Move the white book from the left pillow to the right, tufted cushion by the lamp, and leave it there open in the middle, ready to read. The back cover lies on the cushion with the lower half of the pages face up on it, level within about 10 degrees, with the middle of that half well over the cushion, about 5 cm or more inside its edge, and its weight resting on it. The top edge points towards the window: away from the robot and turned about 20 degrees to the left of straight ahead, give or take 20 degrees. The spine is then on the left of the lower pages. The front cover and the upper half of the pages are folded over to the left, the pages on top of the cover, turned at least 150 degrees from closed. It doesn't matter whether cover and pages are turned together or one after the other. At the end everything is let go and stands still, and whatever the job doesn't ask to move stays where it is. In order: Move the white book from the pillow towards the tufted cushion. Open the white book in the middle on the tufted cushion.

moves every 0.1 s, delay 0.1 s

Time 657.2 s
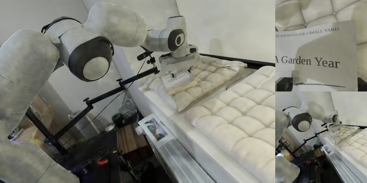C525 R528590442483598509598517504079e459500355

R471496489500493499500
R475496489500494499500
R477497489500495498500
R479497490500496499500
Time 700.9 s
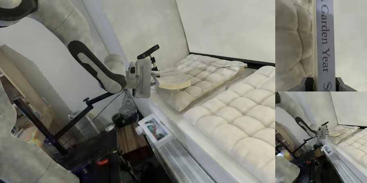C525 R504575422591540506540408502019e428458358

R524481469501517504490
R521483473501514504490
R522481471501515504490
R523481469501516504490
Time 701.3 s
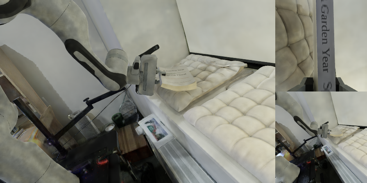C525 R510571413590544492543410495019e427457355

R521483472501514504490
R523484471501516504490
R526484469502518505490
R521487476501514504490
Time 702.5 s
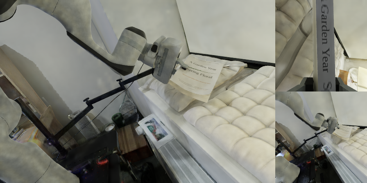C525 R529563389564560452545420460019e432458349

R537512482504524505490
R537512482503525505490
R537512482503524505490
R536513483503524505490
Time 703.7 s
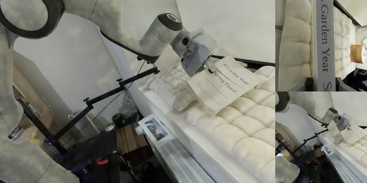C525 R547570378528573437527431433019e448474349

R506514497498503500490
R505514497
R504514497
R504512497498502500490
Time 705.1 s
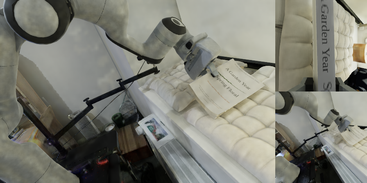C525 R548574377526572436527431433019e450478350

R501506499500501499540
R499506501501501500540
R499509503501501500540
R498509505502501500536
R498509507502500500517
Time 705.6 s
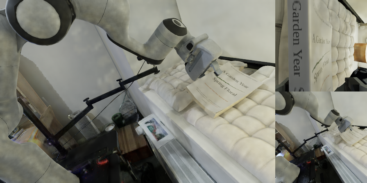C525 R548576377525573436527431432068e451479351

R498509508502500500510
R498510509504500500500
R498511509505500500500
R498514509507500501500
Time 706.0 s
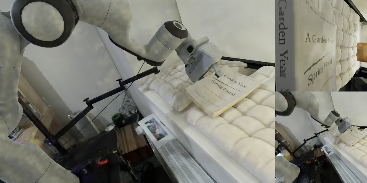C525 R548579378523574437528433432077e452480351

R498516509509500501500
R498518508511500502500
R498519507512500502500
R498519506512500503500
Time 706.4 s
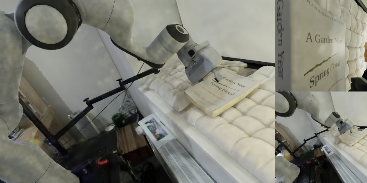C525 R547584380521579442528438427077e453482350

R498520506511500503500
R497519506511499503500
R497519506510499503500
R496516508509498503500
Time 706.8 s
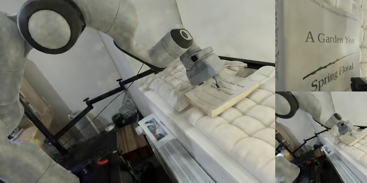C525 R547590381519584449529445421077e455484348

R495513510509498503500
R494506514508498502500
R493500518507498502500
R493486518508498503500
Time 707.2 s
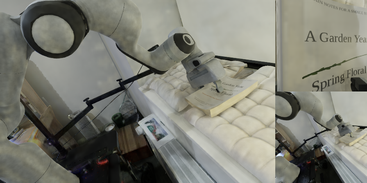C525 R546594383517587453530450419077e456485347

R493476518510498503500
R495467510514498505500
R498461501517498506500
R501467488521498507500
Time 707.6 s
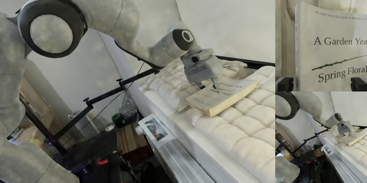C525 R547588387513592462531460414077e455483344

R501477479524498508500
R500487474526498508500
R499492473526497509500
R498495474525497508500
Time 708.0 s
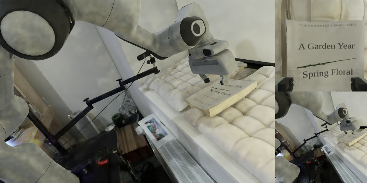C525 R550583380506598482533481407077e455481334

R498497478523497507500
R498499485520497506500
R498502491517498504500
R498503496514498503500
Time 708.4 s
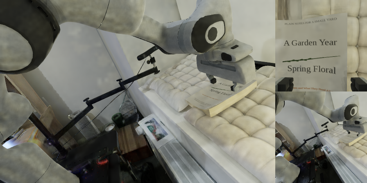C525 R552582370497600504533505406077e456481322

R499503499512498502500
R499502500510498502500
R500500500510498501500
R501500500509498501500
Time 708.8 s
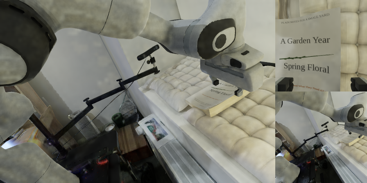C525 R552583367494599513533514407077e456483316

R501499499509498501500
R501500500508498501500
R500499502506498501500
R499499505504498500500
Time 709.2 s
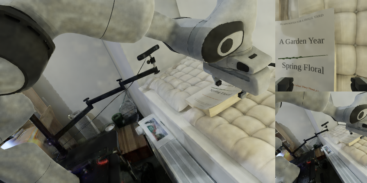C525 R553583365493598518533520408077e456484314

R497498507503498500500
R496497508503498500500
R496497507503498500500
R496497506
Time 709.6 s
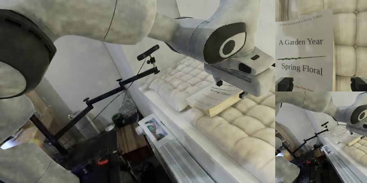C525 R554584365493598520534521408077e457485313

R496498505
R496499503
R496500501
R497501500
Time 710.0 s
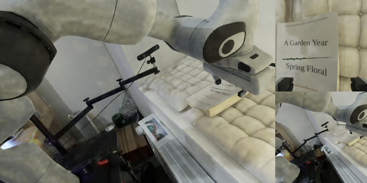C525 R553583366493597522535523409077e457485313

R498501499
hold
hold
hold
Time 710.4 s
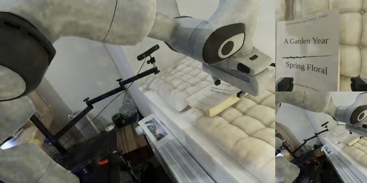C525 R553583366492597522535523409077e457485312

hold
R500507502499501499500
R499515504
R498520506498502499500
R498523507497502499500
R499519510497502499500
R499514513496502499500
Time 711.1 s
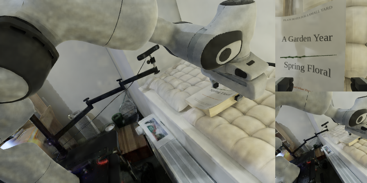C525 R551588368492597523535524410077e457486313

R499509515496502499500
R499505516496503499500
R497505519496502499500
R496505522496502499500
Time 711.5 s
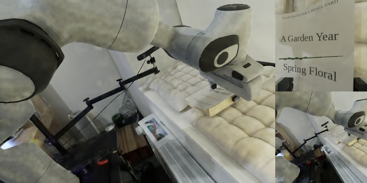C525 R551589371492597523535525410077e458487314

R496505519496502499500
R496505517496502499500
R496505515496502499500
R496505515496502499500
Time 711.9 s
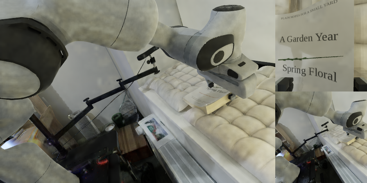C525 R549589375492597523535525410077e458487315

R496504514496502499500
R496504514496502499500
R495503514496502498500
R496503512496502498500
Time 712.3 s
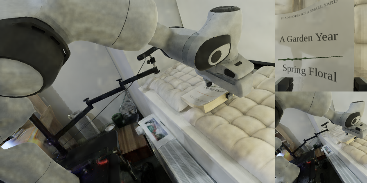C525 R549589377492597523535525410077e458487316

R496503510496502499500
R497503508496502499500
R497503507496502499500
R498503507496502499500
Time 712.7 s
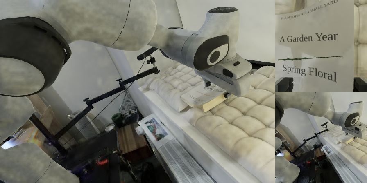C525 R548589378492597523535525410077e458487317

R498502507496502499500
R498502506496502499500
R498502506497501499500
R498502505
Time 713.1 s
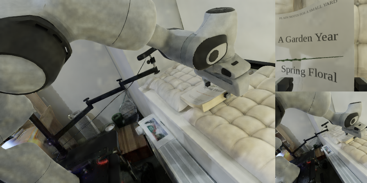C525 R548590379493598521534522409078e458487318

R498501505
R498501505
R498501505
R500498504
R502495503
R502495502499499500500
R502495502
R502496504
R501496506
R500494508
R499492510
R499488511
R498485511
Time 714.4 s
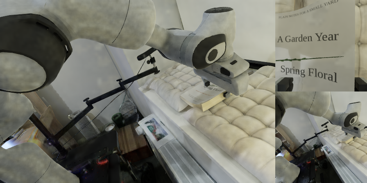C525 R548589380493598520535522409078e458486319

R497479511
R497474510
R495470510
R493467511
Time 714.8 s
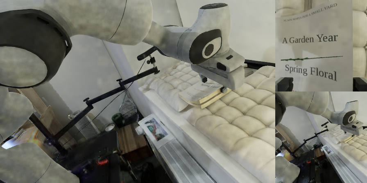C525 R548585384494598521536521409078e457484320

R491466514
R489466516
R487467518498501502500
R486469520497501501500
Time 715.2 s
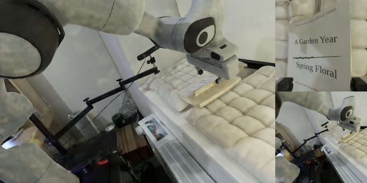C525 R547576389495598520537521409078e455480322

R485472523495502501500
R484475525494502500500
R483479528493501500500
R483483529492501500500
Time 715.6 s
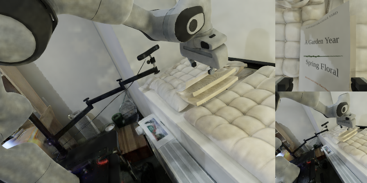C525 R544569396496598517536518409078e453476326

R483488529491501499500
R483493530490501499500
R483498530490501499500
R483503529490501500500
